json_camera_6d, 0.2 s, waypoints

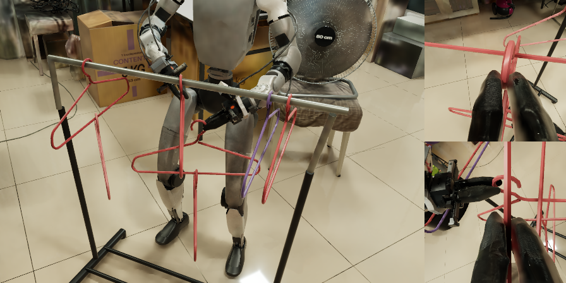R -84 -128 1066, 49 80 -35, -82 56 12, 6. L -14 -43 1026, -88 48 0, -27 -50 83, 6. Camera 1317, 5 -83 -55
{"right": {"position": [-0.084, -0.128, 1.066], "rotation": [-0.293, -0.225, -0.929, -0.820, 0.558, 0.124], "gripper": 0.006}, "left": {"position": [-0.014, -0.043, 1.026], "rotation": [-0.400, -0.722, -0.565, -0.271, -0.495, 0.825], "gripper": 0.006}}

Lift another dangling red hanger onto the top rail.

{"right": {"position": [-0.084, -0.131, 1.064], "rotation": [-0.297, -0.227, -0.928, -0.826, 0.549, 0.130], "gripper": 0.000}, "left": {"position": [-0.013, -0.043, 1.025], "rotation": [-0.404, -0.716, -0.569, -0.287, -0.492, 0.822], "gripper": 0.000}}
